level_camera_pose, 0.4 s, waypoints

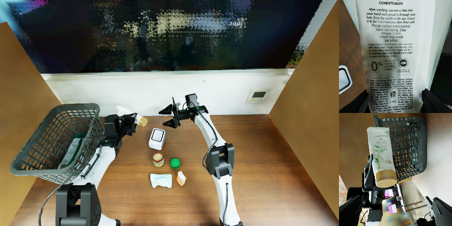R -48 614 540, -98 21 -4, 22 96 -16, 75. L -201 610 541, 33 30 90, 12 -95 27, 50. Camera 894, -1 73 69, 100 2 0
R488654385402521496522596484075 L450653385533530590512405527050

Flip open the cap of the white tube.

R486655382402518491520594471076 L453663387533534588486409540039
